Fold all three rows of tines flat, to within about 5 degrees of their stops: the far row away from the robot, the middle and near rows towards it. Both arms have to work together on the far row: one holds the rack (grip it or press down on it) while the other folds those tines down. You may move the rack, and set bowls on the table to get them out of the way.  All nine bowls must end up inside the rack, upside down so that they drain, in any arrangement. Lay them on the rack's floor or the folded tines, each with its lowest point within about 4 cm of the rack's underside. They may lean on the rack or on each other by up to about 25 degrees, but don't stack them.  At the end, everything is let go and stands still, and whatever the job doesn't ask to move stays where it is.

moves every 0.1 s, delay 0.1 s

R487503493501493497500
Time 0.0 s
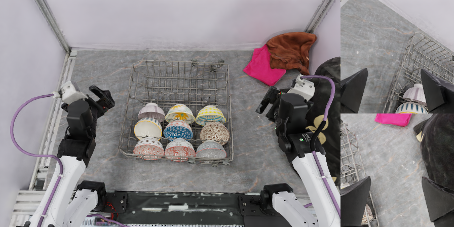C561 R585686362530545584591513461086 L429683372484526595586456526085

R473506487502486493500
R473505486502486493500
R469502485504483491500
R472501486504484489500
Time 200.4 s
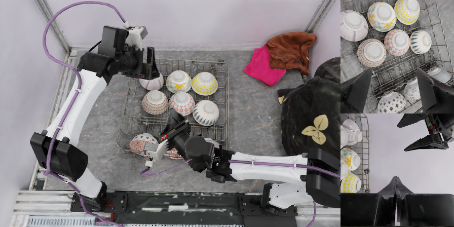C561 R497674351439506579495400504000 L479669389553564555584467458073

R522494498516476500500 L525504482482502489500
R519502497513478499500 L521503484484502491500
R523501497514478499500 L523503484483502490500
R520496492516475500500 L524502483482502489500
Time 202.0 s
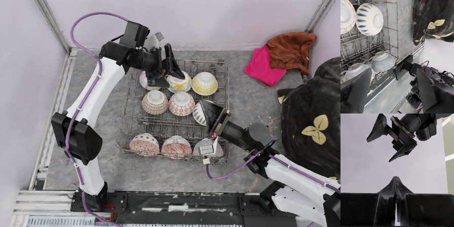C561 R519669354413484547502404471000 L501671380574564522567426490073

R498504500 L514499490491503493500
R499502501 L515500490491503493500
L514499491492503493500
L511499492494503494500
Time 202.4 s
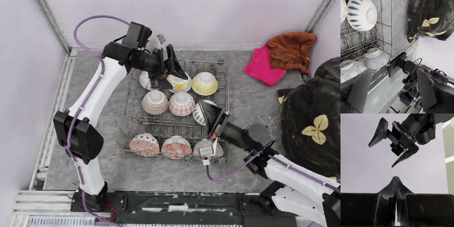C561 R518669354412485546501404471000 L504671379576562517564423496073

L509500494496503496500
L507501494497503497500
L506502495498503497500
L505501495498503497500
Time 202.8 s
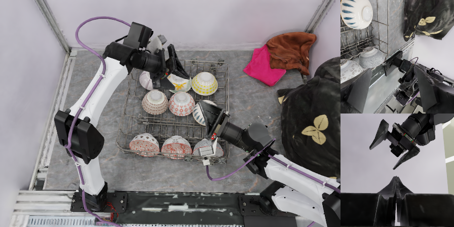C561 R518669354412485546501404471000 L505671378578561516562422499073

L505501495499503497500
L504502495498503498500
L502503495
L501505496
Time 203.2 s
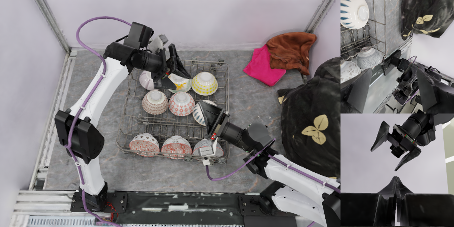C561 R518669354412485546501404471000 L506670378580559515560420497073

L500505498
L499505499
L499502500
hold
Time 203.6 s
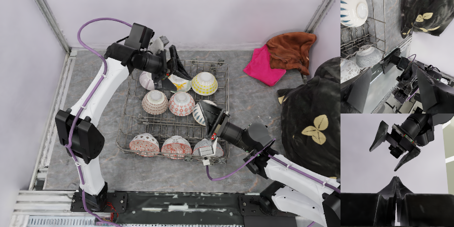C561 R518669354412485546501404471000 L506671377580559513559420498073

hold
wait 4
R488507495494504500500 L489501504506500505500
R477514489488509500500 L480502507512500508500
R475515488487510500500 L477502508514500509500
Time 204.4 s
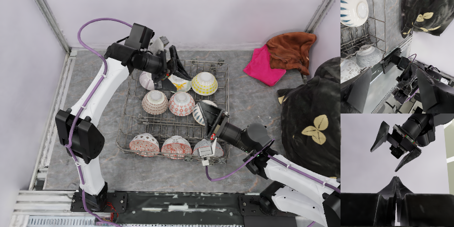C561 R516671352412487546500404473000 L506671377579560513560420497073

R477517493484515500500 L471499511519500512500
R481514501483521501500 L465497513522499513500
R484507503485520502500 L466494511521499512500
R481507499484520503528 L463490511524499512500
